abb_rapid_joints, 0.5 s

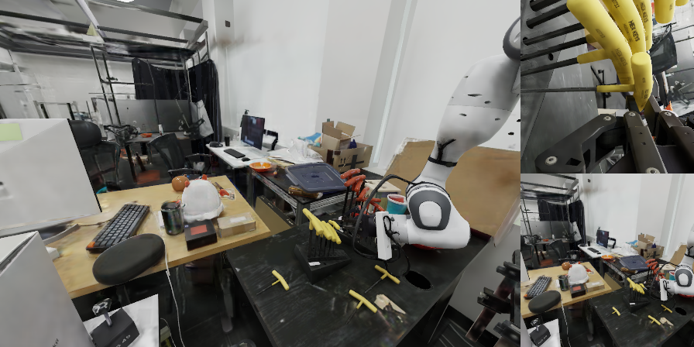R joints -31 56 8 -121 140 113 -75, 604 -87 137, 93 24 -28, 34 -27 90, 13. Camera 329 530 569, 71 -61 -36, -65 -76 1
MoveAbsJ [-30.8,56.3,7.8,-120.9,140.2,113.0,-75.5], vmax, fine, tool0;
g_MoveTo 13.4;

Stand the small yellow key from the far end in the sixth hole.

MoveAbsJ [-30.5,58.1,7.9,-119.0,140.4,113.3,-75.5], vmax, fine, tool0;
g_MoveTo 0.3;
